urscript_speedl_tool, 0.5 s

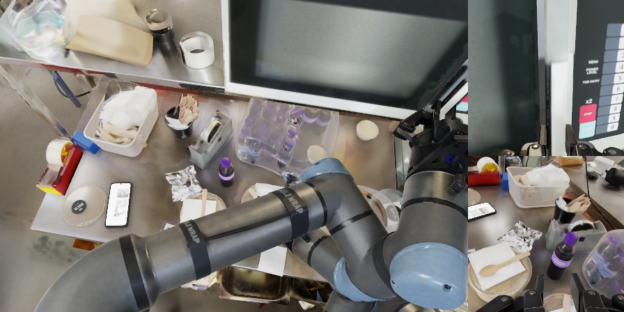R 61 790 260, -53 56 64, 64 -22 73, 30. L 349 447 312, 42 18 89, 90 0 -43, 20. Camera 1040, 0 89 45, 100 0 0

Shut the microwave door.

speedl(in_tool([0.000, 0.000, 0.000, 0.00, 0.00, 0.00]), a=5) # right
rq_move(169) # right
speedl(in_tool([0.001, -0.003, 0.007, 0.00, 0.00, 0.00]), a=5) # left
rq_move(255) # left
